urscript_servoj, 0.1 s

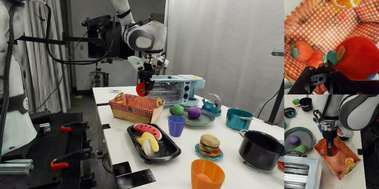R joints -2 20 22 -127 20 149 -2, 515 233 157, -4 31 -95, -4 95 32, 70. Camera 216 -486 349, 36 89 -27, 93 -36 5
servoj([-0.0412, 0.3468, 0.3859, -2.2235, 0.3576, 2.5976, -0.0332])
rq_move(52)

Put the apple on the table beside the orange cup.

servoj([-0.0612, 0.3299, 0.3877, -2.2476, 0.3732, 2.6023, -0.0493])
rq_move(169)
